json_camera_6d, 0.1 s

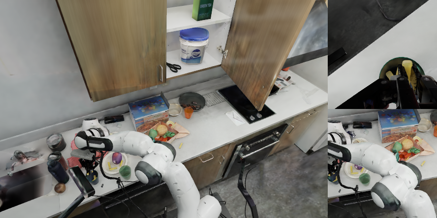R -457 387 1196, -12 96 26, -97 -17 17, 11. Camera 1251, 0 -71 -70
{"arm": {"position": [-0.457, 0.387, 1.196], "rotation": [-0.211, 0.227, -0.951, -0.970, -0.171, 0.174], "gripper": 0.011}}

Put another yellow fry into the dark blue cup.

{"arm": {"position": [-0.457, 0.394, 1.202], "rotation": [-0.210, 0.228, -0.951, -0.970, -0.172, 0.173], "gripper": 0.000}}
